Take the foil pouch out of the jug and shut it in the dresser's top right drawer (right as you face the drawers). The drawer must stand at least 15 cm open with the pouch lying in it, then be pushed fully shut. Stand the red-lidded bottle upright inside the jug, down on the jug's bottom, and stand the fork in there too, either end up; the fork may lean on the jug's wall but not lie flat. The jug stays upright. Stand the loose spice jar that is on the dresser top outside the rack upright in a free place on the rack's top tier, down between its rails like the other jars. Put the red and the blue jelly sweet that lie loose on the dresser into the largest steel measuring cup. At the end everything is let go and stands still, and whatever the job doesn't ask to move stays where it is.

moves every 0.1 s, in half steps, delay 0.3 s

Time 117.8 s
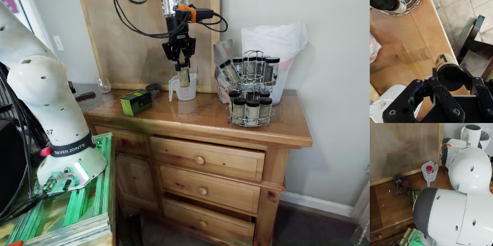C528 R502529417502600501420502440045e395438366

R635464401500556508490
R653478420500558508490
R667488437500560508490
R671498469500558508490
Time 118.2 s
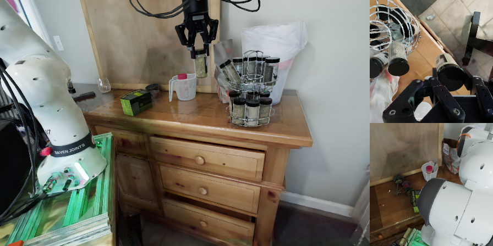C528 R518519399503600501406503465045e401437367

R672504493500556508490
R646506513502546508490
R619506523504538507490
R574502522504524507490
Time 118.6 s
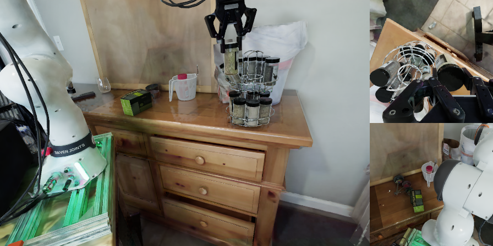C528 R539517389504600499401504490045e417438371

R538496517506514507490
R513492514506508507490
R500490512507506505490
R497490513507506505490
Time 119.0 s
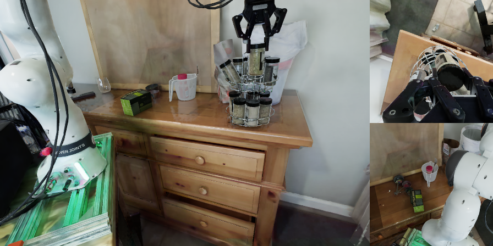C528 R556519390502600497400502507045e434443376

R495494513507504505490
R496496511505504503490
R500500508
R499502504
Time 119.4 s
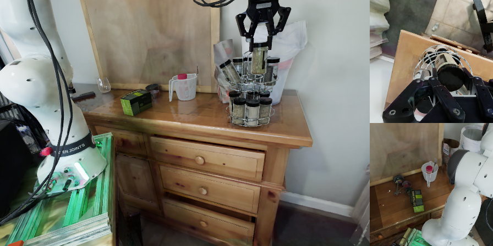C528 R557518390501600499400501509045e436444376

R501504504
hold
hold
hold
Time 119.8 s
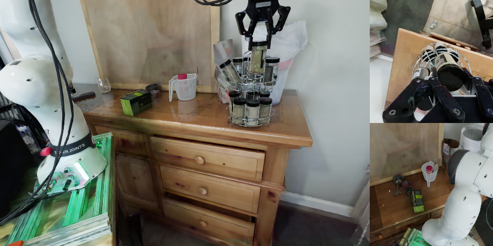C528 R556518391500600500400500510045e436444377

hold
hold
hold
hold
